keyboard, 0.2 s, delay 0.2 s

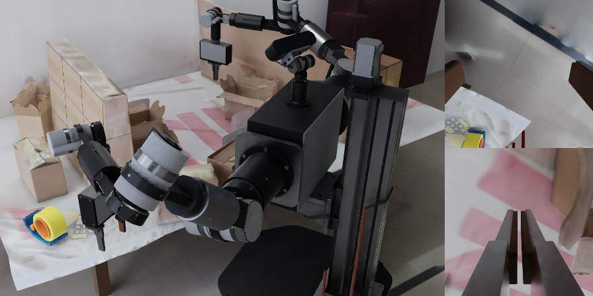R -30 1009 2348, -1 100 0, 85 1 -53, 2. L -273 897 1093, 1 100 0, -47 0 -88, 74. Base. Head -22 47. Camera 1191, 0 51 86, 100 0 0

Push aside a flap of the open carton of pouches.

R> d15 r6 s10 x1
